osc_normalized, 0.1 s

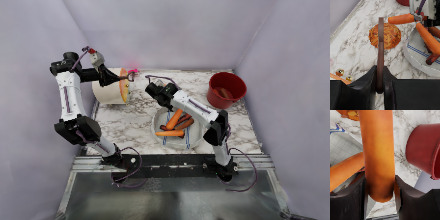R 327 -22 202, 65 -21 -73, 49 -61 62, 37. L 344 289 352, 48 -84 -26, -87 -49 -2, 10. Camera -110 16 853, 49 3 -87, 7 -100 0

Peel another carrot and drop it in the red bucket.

[0.076, -0.023, 0.003, -0.039, -0.023, 0.118, 1.00, 0.000, 0.000, 0.000, 0.000, 0.000, 0.000, 1.00]
